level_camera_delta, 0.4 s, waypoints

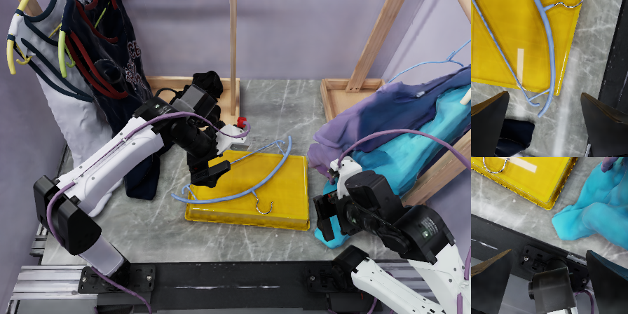R 245 743 285, -24 79 56, 92 0 39, 87. L -55 734 412, 53 85 1, 11 -6 -99, 86. Camera 963, 1 86 52, 100 -1 0

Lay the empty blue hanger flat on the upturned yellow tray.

done
